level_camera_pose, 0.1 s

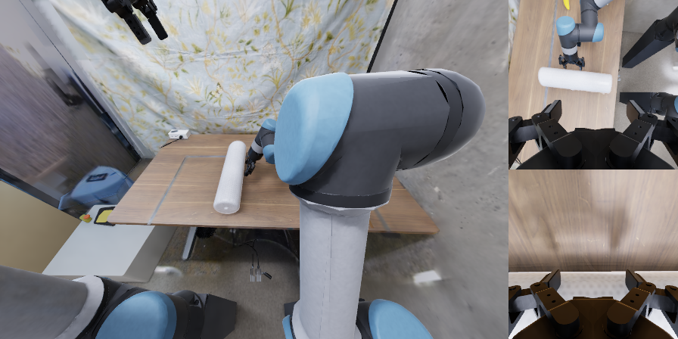R -55 569 556, -43 90 1, -3 0 -100, 85. L -214 21 419, 31 95 2, 7 0 -100, 85. Camera 630, -1 72 69, 100 2 0
R486642389457590501497500400085 L447505355531595502507500400085

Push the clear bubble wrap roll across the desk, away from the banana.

R481642389457590502496500400085 L447505355531595502506500400085
